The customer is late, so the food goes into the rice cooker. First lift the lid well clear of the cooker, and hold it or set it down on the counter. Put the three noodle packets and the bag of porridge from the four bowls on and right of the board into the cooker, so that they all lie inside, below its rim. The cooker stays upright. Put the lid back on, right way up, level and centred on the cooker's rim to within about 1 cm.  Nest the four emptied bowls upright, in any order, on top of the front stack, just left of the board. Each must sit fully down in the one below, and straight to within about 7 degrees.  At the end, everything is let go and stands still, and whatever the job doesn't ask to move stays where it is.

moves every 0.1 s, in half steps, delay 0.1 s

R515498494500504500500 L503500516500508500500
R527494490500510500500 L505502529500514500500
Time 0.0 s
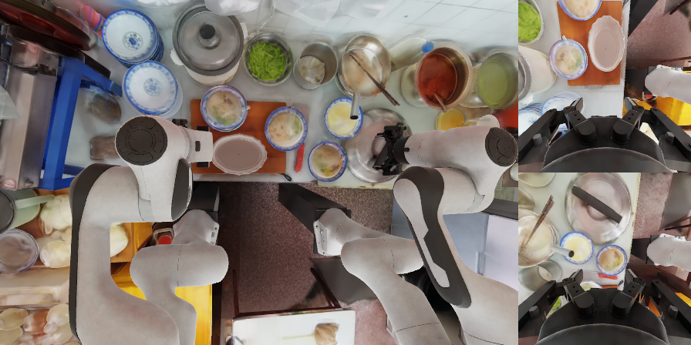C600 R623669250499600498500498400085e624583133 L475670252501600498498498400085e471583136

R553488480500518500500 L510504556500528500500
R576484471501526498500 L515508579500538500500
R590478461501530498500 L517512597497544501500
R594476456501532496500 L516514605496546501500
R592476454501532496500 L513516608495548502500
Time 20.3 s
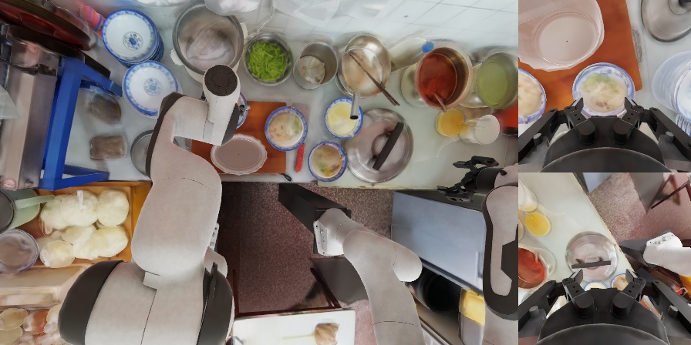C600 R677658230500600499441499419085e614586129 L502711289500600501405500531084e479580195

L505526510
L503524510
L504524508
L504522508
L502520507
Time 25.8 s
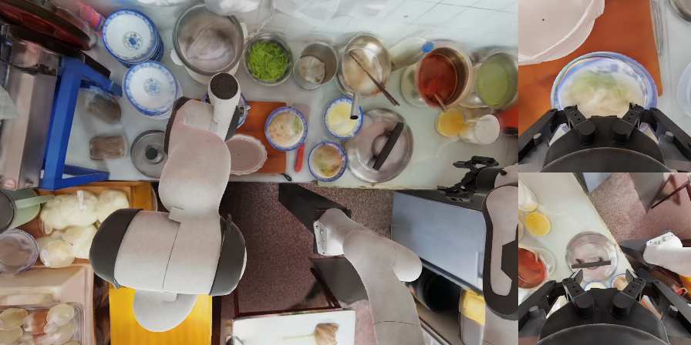C600 R677658230500600499441499419085e614586129 L503732290500600500405500531084e484587211

L499498496
L499498496
L499498496
L499498496
L499498496
L499498496
L499498496
L499498496
L499498496
L499498496
L499498496
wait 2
L499498497499500502460
L499498497499500502460
L499498497499500502460
L497502497497500501460
L497502497497500501460
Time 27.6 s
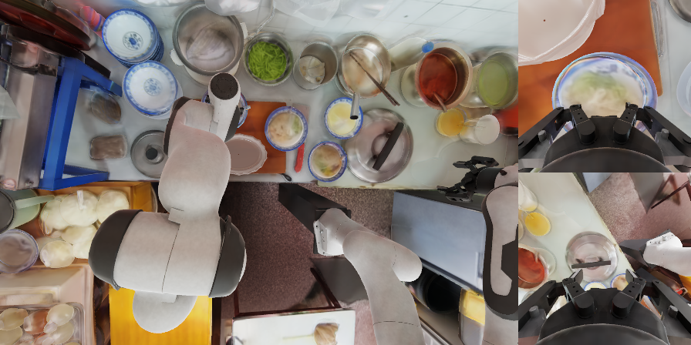C600 R677658230500600499441499419085e614586129 L503732290500600500405500531070e484587211

L497502497497500501460
L497502497497500501460
L499502497
hold
hold
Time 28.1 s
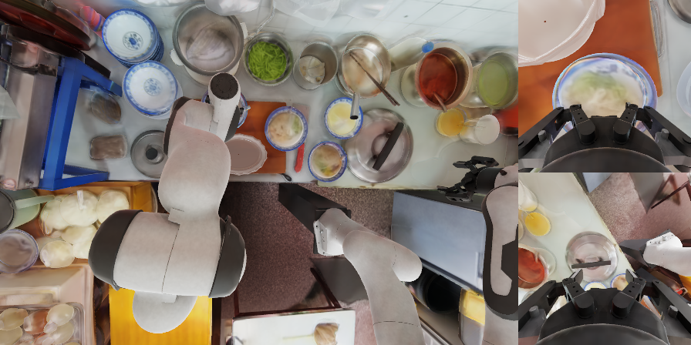C600 R677658230500600499441499419085e614586129 L503732290500600500405500531070e483587211

hold
L499488502
L499472502
L499434504
L499396508
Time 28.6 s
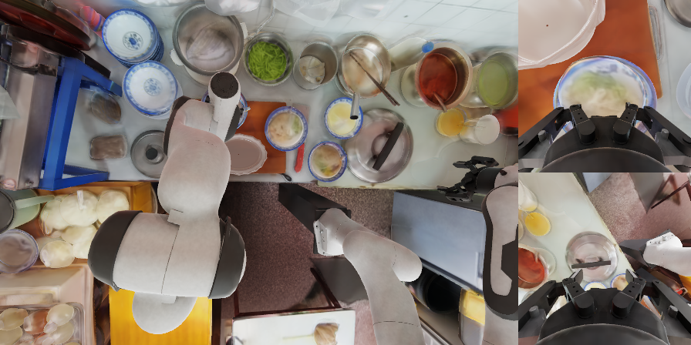C600 R677658230500600499441499419085e614586129 L502731288499600497405500531070e483586208

L501356515507498498490
L500328519509498499490
L498316518511498499490
L496316518511498499490
L492332529509498499490
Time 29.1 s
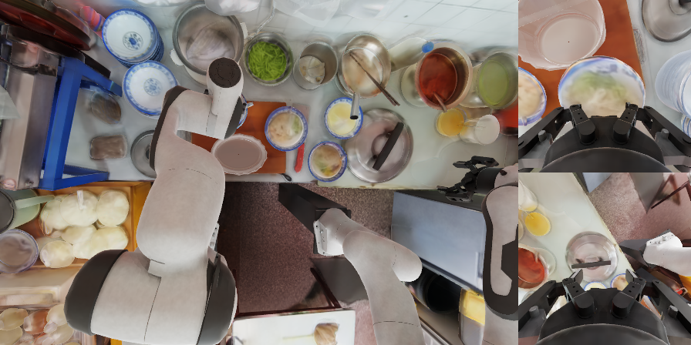C600 R677658230500600499441499419085e614586129 L503706289500600497405501531070e479580196

L489350543508498501490
L483388566508498501490
L479422584506498500490
L479456598
L477480609
